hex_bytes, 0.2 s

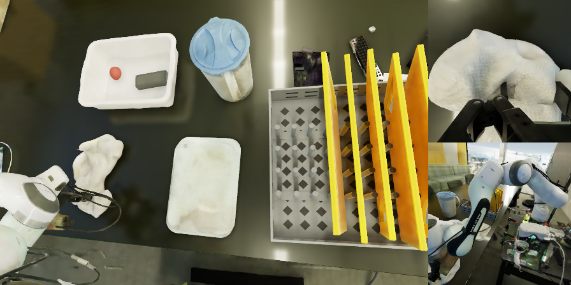R -685 865 66, -2 100 -1, -100 -2 -1, 56. Camera 906, -23 94 26, 97 24 0

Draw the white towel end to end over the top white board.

8058007FE807801808D4D
